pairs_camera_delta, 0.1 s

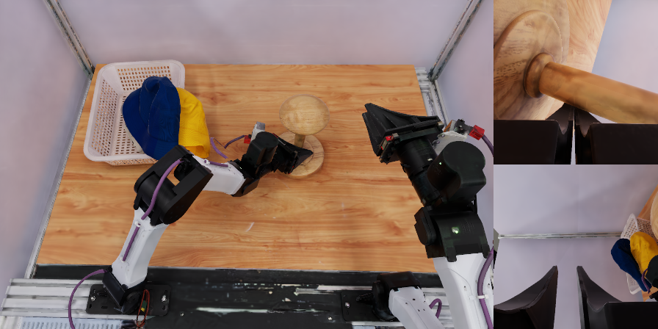R 233 -96 694, -24 -84 49, 2 50 87, 20. L 168 -35 1057, 69 -38 62, 25 -68 -69, 0. Camera 962, -2 -50 -87

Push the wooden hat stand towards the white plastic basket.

R: position x=+0 y=+0 z=+0 rotation rx=+0.0 ry=-0.1 rz=+0.1 grip=-1 | L: position x=-9 y=-9 z=+6 rotation rx=+0.0 ry=-0.6 rz=-0.8 grip=+1
